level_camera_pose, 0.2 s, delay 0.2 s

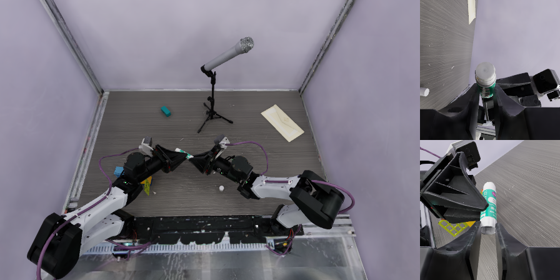R -46 766 373, -87 -5 50, 44 40 80, 18. L -89 770 384, 72 18 67, 12 -98 13, 18. Camera 951, 2 86 51, 100 -2 0
R489692343413495550544540580018 L478693346572518567512402513018

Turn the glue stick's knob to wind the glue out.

R489691344413495549503599515000 L478693346572518567513402513000
